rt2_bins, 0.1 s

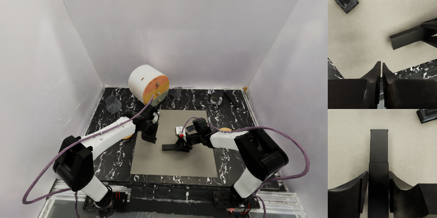R 259 -46 45, -1 88 -47, 100 1 0, 34. L 268 78 109, 24 -28 -93, -25 -94 22, 0. Camera -81 8 817, 62 2 -78, -1 -100 -3

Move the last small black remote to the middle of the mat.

0 134 118 132 128 128 119 205 129 128 128 128 127 129 255
